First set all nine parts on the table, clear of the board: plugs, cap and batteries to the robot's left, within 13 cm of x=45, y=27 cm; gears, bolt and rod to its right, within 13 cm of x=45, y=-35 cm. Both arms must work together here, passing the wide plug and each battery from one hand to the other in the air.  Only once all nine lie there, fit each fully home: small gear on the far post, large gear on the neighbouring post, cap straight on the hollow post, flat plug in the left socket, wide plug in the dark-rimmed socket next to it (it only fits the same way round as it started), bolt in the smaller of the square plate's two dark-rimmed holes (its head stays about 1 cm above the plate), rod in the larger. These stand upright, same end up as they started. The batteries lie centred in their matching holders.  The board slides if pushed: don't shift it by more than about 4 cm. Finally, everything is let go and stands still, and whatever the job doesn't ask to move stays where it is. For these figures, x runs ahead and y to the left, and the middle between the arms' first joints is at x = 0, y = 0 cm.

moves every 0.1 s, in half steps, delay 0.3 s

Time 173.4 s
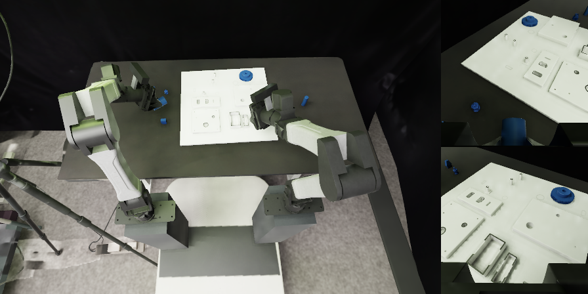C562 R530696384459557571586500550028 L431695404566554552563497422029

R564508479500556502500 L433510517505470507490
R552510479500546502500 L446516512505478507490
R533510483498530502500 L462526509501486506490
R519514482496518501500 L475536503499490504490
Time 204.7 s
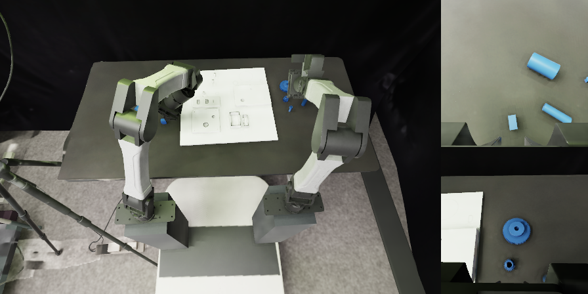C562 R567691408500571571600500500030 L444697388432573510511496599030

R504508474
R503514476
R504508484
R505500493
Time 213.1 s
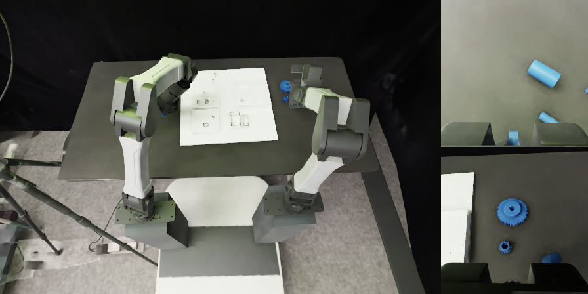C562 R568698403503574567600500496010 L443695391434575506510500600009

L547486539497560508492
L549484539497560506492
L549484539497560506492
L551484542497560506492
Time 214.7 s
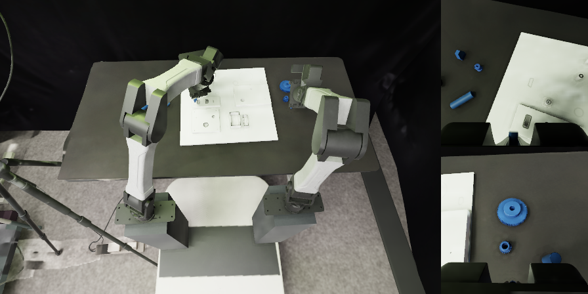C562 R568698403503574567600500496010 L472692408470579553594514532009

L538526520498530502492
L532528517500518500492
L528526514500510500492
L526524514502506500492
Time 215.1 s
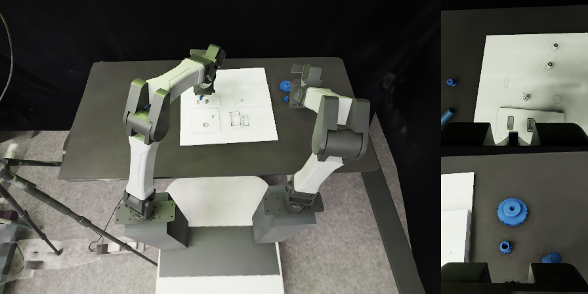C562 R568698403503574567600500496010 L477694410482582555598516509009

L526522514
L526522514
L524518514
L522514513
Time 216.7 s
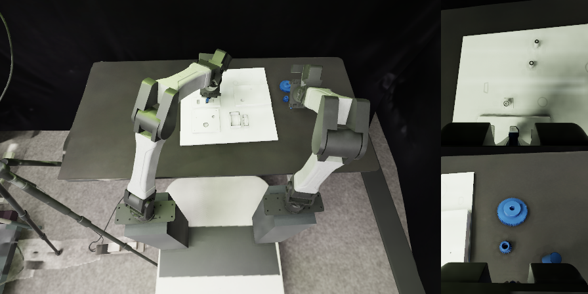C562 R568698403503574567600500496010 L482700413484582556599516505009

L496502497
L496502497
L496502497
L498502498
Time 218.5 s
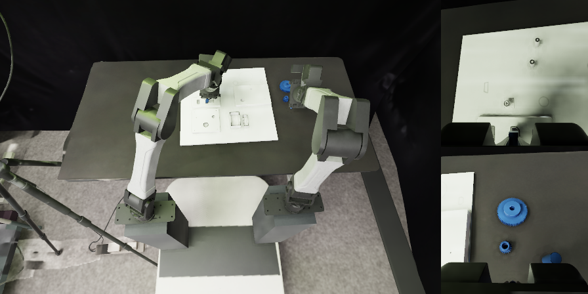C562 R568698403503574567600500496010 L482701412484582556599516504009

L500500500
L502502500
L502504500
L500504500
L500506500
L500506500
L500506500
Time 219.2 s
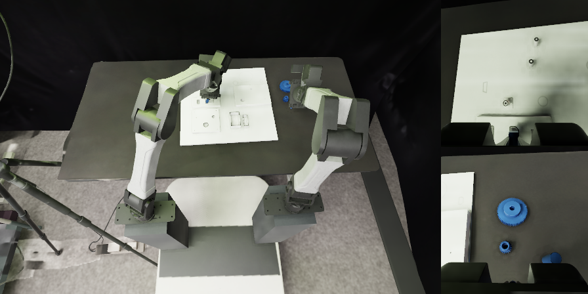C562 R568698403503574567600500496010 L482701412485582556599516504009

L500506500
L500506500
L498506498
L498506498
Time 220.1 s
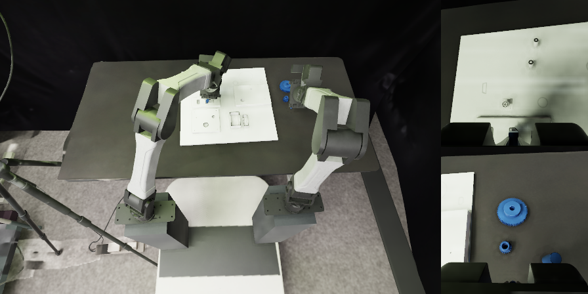C562 R568698403503574567600500496010 L482701413485581556599516504009

L500506500
L500506500
L500508502
L500508502
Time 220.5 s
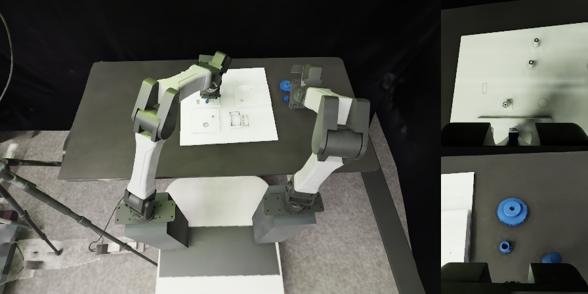C562 R568698403503574567600500496010 L482701413484581557599516504009

L502510502
L501512504
L502512502
L502510502
L502510500
L502510500
L502510500
L502510500
L502510500
L502508498
hold
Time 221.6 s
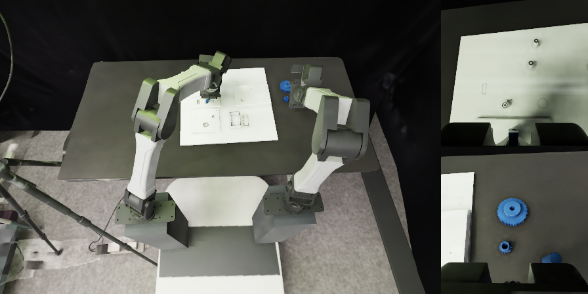C562 R568698403503574567600500496010 L482702413485581557599516504009

hold
L500500498505500493491
L498502498510500487491
L499504496515500480491
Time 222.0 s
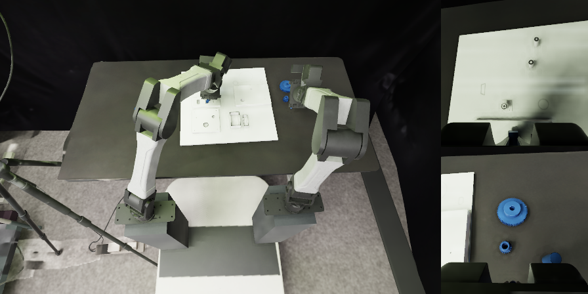C562 R568698403503574567600500496010 L482703413484581556599517504009

L498506498518500476492
L499506496518500474491
L499506496518500472491
L498506498513500480492
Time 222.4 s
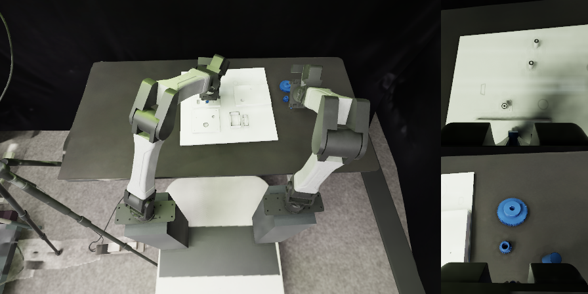C562 R568698403503574567600500496010 L482703413490577562599509505009

L500504498506500487492
L500504498501500492491
L500504498501500494492
L498504498501500494492
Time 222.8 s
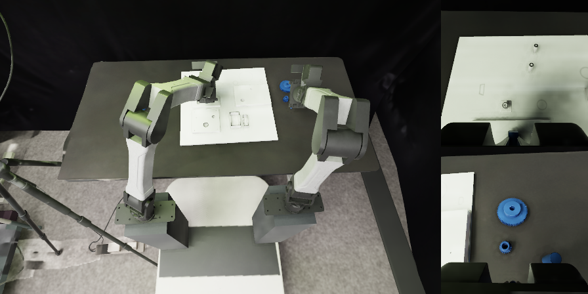C562 R568698403503574567600500496010 L482704413496574567600501505009

L498504498501500494491
L501504496501500494492
L501504496501500494491
L498504498501500494491
L498504498501500494492
L501504496501500494491
L500504498501500494491
L498504498501500494491
L501504496501500494515
L499504496501500494515
L500504498501500494515
L494498499
L492498501
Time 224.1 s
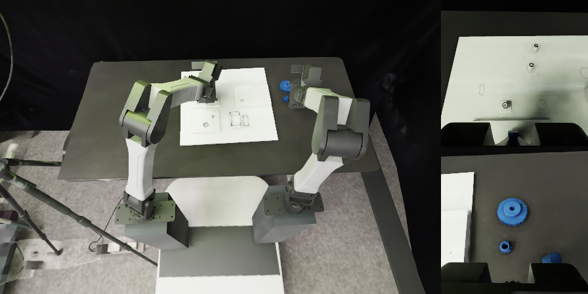C562 R568698403503574567600500496010 L482704413498575566600500504025

L492498501
R494476497 L492498499
R486450496 L492498501
R460448494498494500491 L492476497
R436446495498490498491 L495454491500498500500
R418456492501486496491 L495432489
R417472486497488495491 L496410485500498502500
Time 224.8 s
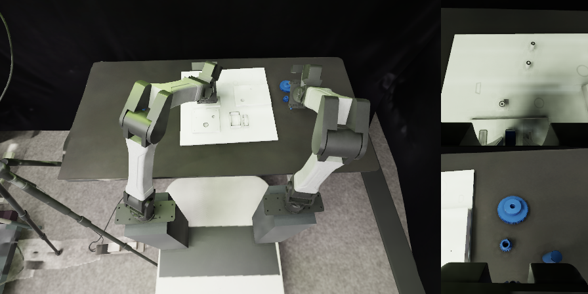C562 R567697403501575566600501497010 L482704413498575567600499504025

R424480483495492495491 L470412496
R427480485495494495491 L446414512510496499500
R429476490497494495491 L424424523514496498500
R426476491499494496491 L409438527514496500500
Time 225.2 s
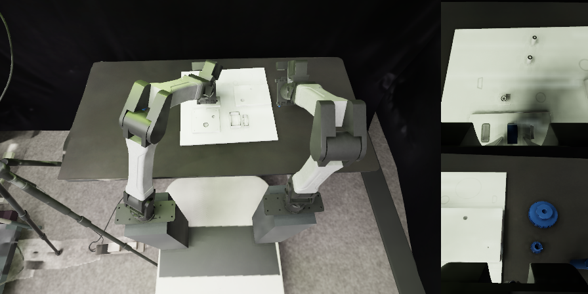C562 R550694401494577564600500510010 L481702410497578562600501504025

R426480491499494496491 L403448526516496502500
R427486489497494495491 L413450528516500502500
R427490489495494495491 L423446529518504501500
R426492491493494495491 L426442534520504499500
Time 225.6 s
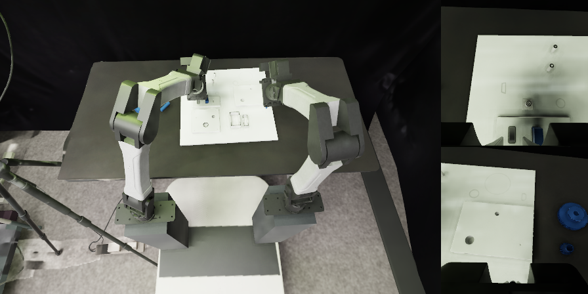C562 R536692400490577563598499518010 L466701413494579561600501509025

R427494489493494495491 L424438536522504499500
R427494489493494493491 L422440537522504501500
R427494487493494493491 L424440536522504501500
R427496487493494493491 L424442536522504501500
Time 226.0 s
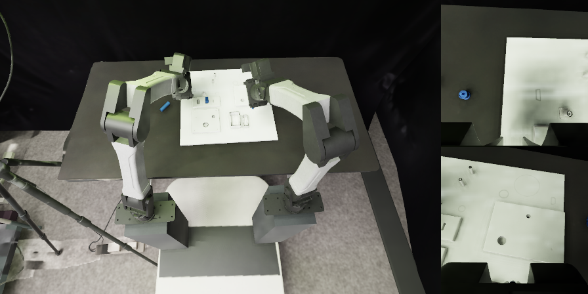C562 R524692399486578560597498525010 L455701415494579561600500509025

R427494487495494493491 L422444533522504503500
R429496488495494493491 L420444533522504503500
R429494488493494493491 L420444533520504505500
R429494490493492493491 L420448533520502505500
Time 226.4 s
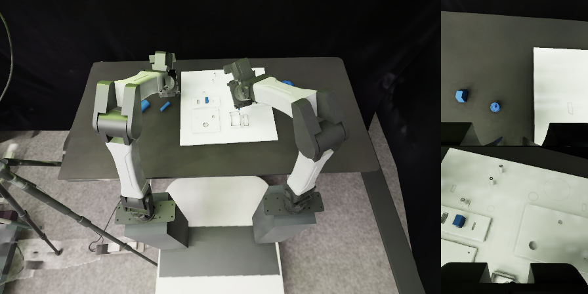C562 R508692397483580557594497533010 L440701419494577564599499511025

R455494491495496495491 L448450527518504505500
R461496490495496495491 L459460530518504505500
R467498489495496493491 L467470530516504504500
R461498492495496493491 L467478530516504504500
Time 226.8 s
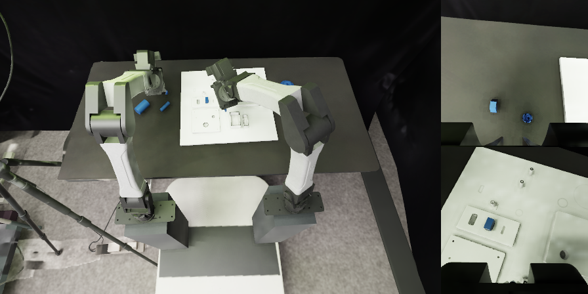C562 R497692396480582554592497539010 L429700420493576565599498512025

R467498491497496493491 L472480526513504506500
R479506491 L476476523511502506500
R493512495 L487470520511502506500
R496514499499504496491 L493466519511502506500
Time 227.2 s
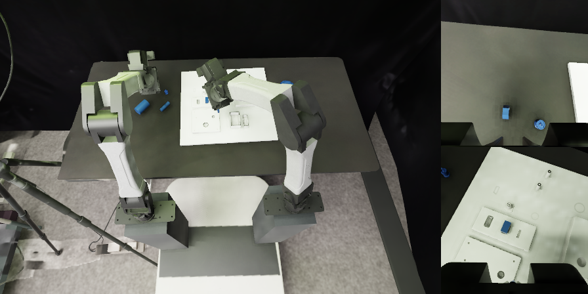C562 R490693395479583551590497543010 L425701422495574567599497511025

R494514501 L493466519513500506500
R490512501 L493466519513500506500
R488512502 L493468517511500506500
R486510502 L494472511507500505500
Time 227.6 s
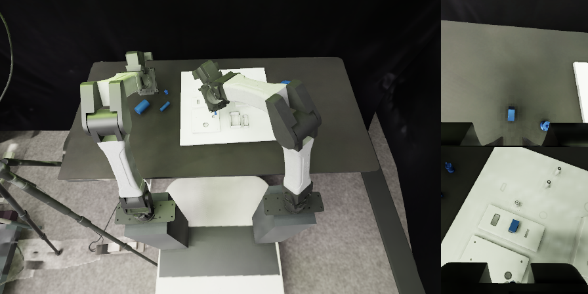C562 R490695394480584550590496543010 L424702422495574567599497510025

R487508504 L497474510506498503500
R493506505 L497476508506498503500
R495502503 L497478506
R497500504 L498484502
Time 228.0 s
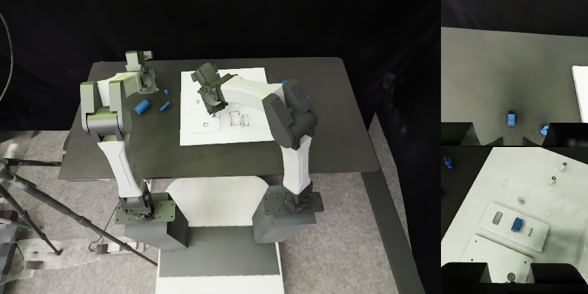C562 R488697394480584550590496543010 L424701424495572569600498509025

L498486500
L498492500
hold
hold
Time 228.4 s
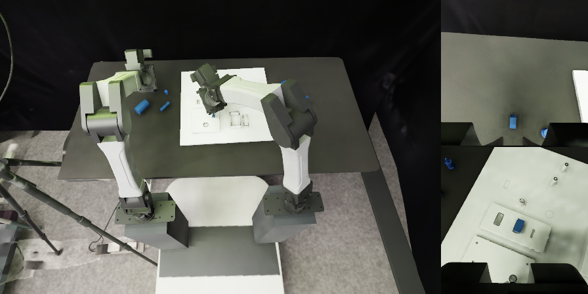C562 R488698394480584550590497543010 L423698425494571570599499510025

L502504498
L502504498
L500504498
hold
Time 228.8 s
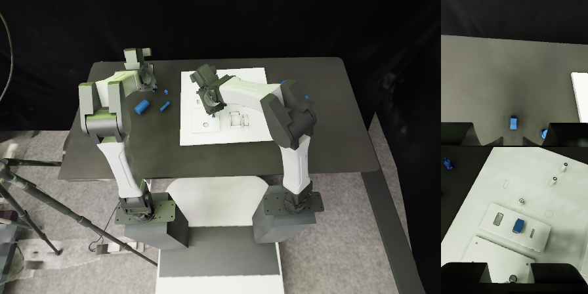C562 R487698394481584551591495542010 L423698425493570571599499510025

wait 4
R498500502 L498516512500504500500
R498502502 L497526522500508500500
R498504502 L498532530500510500500
R500508502 L497542532498510500500
R500508500 L497548524496508499500
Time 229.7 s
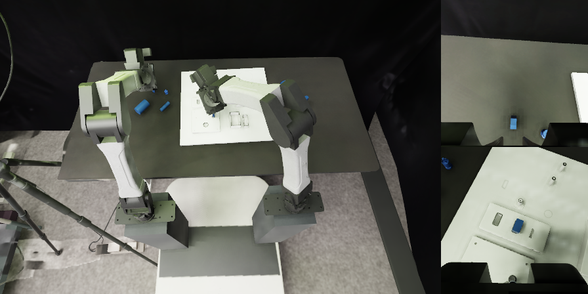C562 R488698394481584551591495542010 L423697425493570571600500510025

R500508500 L498546514496506499500
R502508498 L498542512496506499500
R503510496 L498538512
R503510496 L498538514
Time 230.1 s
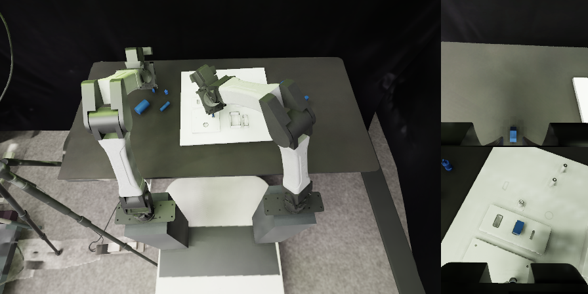C562 R487698395481584551591495542010 L423700429495570572600500507025

R505512497 L499534510
R505512495 L499530506
R505514495 L499526504
R505514493 L499526504
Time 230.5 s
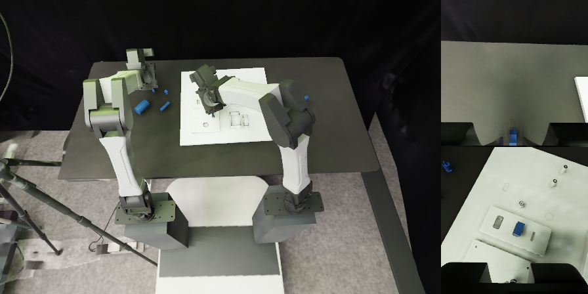C562 R487699395480583552591495542010 L423702430495570572600500506025

R505514495 L499526504
R505516493 L499526504
R505516493 L498524502
R505514495 L498518500
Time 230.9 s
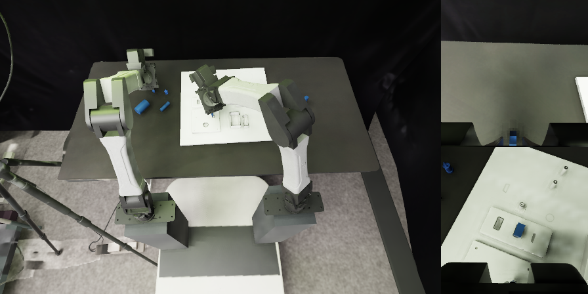C562 R486699395480583552591496542010 L423702431496569572600500506025

R505514495 L500506500
R505514495
R505514493 L502496502
R505514493
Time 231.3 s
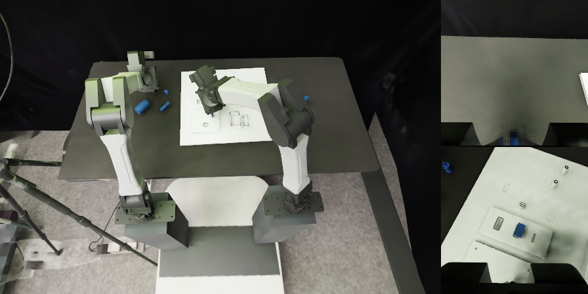C562 R486699396480583552591496542010 L422706430497571570600500505025

R507514493
R507512493
R507512493
R507512493
R507512493
R507512493
R507512493
R507512493
R505512493
R505500495 L500500500500498500476
R503488496 L500500500500498500476
R503478496 L498500500500498500489
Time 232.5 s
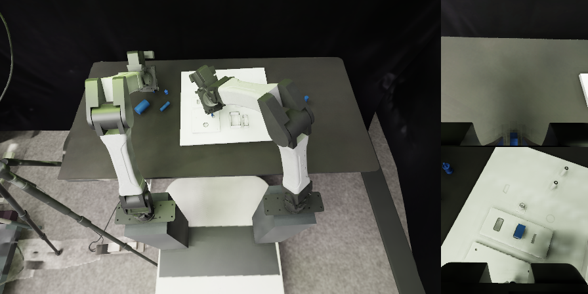C562 R486699396480583553591496542010 L422705431497571571600500505025

R502470498 L498500500500498500494
R507470493 L500500500500500500494
R509470493 L500500500500500500494
R507470497 L500492500
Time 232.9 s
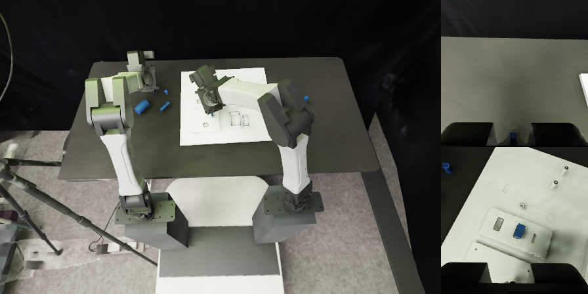C562 R487699395481584552591495542010 L422705431497571571600500505007

R504470501 L500486500
R502470498 L500480498
R502470498 L501478496
R502470498 L501476492
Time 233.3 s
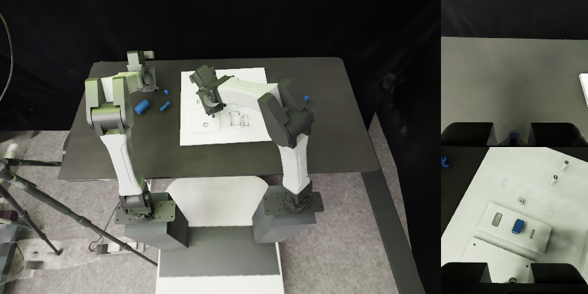C562 R487699394482585550591495542010 L422705431497570571600500505007

R502470500 L501474490496502499494
R502470498 L499474490
R500470500 L499476492
R495472503 L501480490
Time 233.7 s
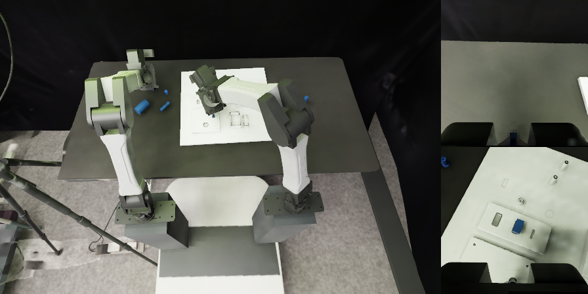C562 R488699394482585550591494542010 L422704432497570571600500505007

R493480507 L501480490
R493488507 L501480492
R495494507 L501480492
R495496507 L501480494
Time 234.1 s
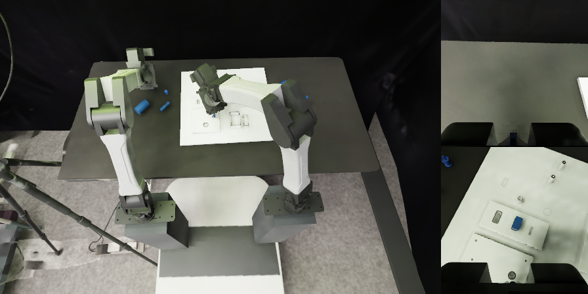C562 R488696393482585550591495542010 L422703432497571570600500505007

R495496507 L500480498
R495496507 L500488500
R495496505
R497500504 L500504500
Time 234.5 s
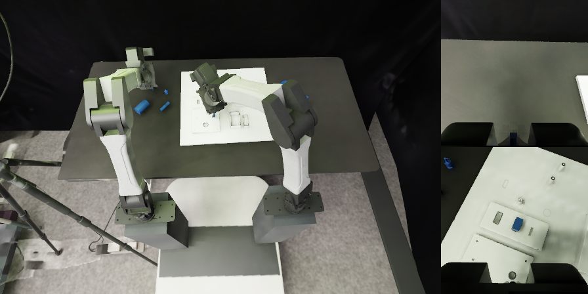C562 R488696393481585550591495542010 L422701431497571570600500505007

L500506500
L500506500
L500504500
L500504500
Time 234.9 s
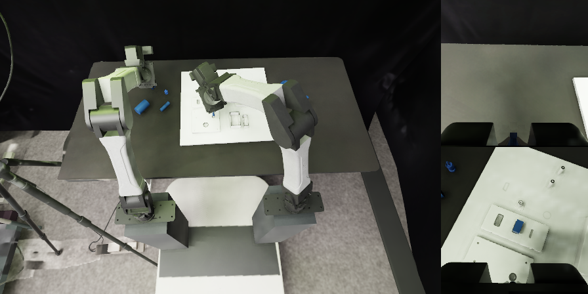C562 R488695394481584551591495542010 L422700431497571571600500504007

L500504500
L500504500
L500504500
L500504500
R502504498 L500504500
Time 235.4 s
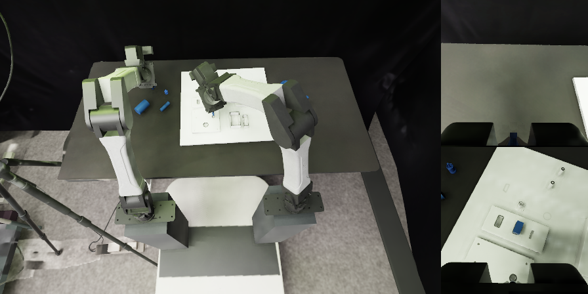C562 R487695394480584551591495542010 L422700431497571571600500504007

R502508498
R502512498 L500504500
R502516500
R504520499
R507524497
R507530495
R509530493
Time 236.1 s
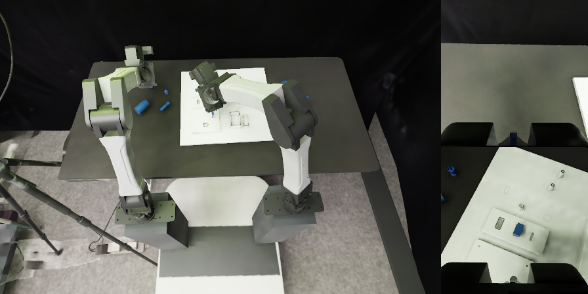C562 R486695395479583552591496542010 L422700431497571571600500504007

R509528493497502495491
R509528493497502495491
R511526492495502495491
R511526492495502495491
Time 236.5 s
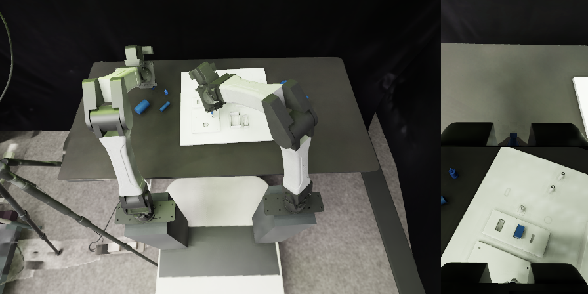C562 R486695395479582553591496542010 L422700431497571571600500504007

R509524491495500495491
R509522493495502495491
R507518495
R505512497
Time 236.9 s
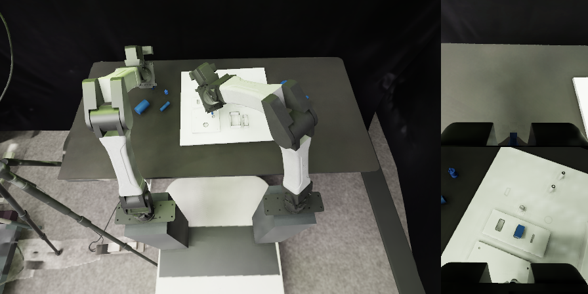C562 R487696395479582553591496542010 L422700431497571571600500504007

R504506499
R504502499
hold
hold
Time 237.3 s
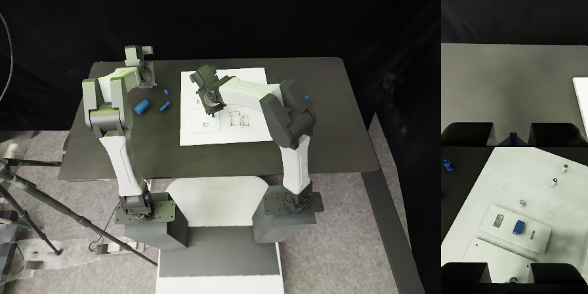C562 R487698394480584551591495542010 L422700431497571570600500504007

hold
hold
hold
hold
R502502498
R502504498
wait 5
R500502502
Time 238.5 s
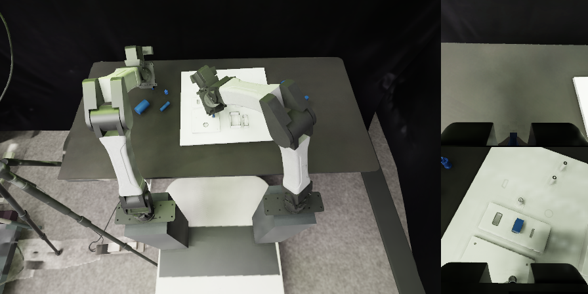C562 R488699394481584551591495542010 L422700431497571571600500504007

R498504502
R498506500
R498506500
R498506502
R496506501
R496506501
R496508501
R496510501
R496510501
R495510503
R495512503
R493512503
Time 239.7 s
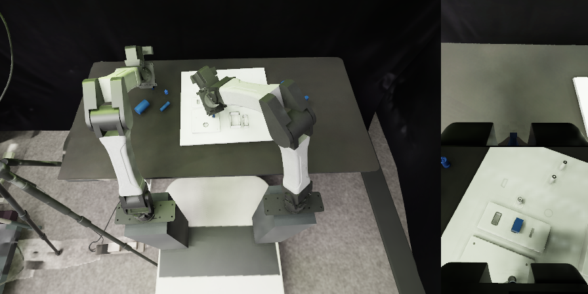C562 R488699394481584551591495541010 L422700431497571571600500504007

R493512505
R493512503
R495512503
R495512503
R496512501
R496512501
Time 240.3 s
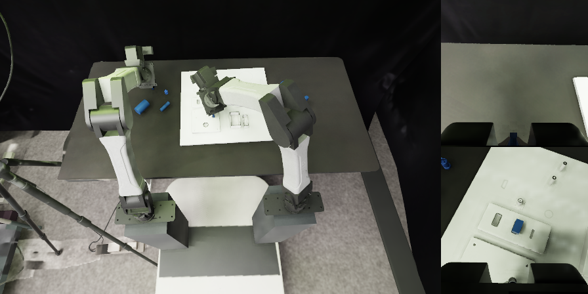C562 R487699394481583552591495541010 L422700431497571571600500504007

R498508500
hold
hold
R500502498507498505491
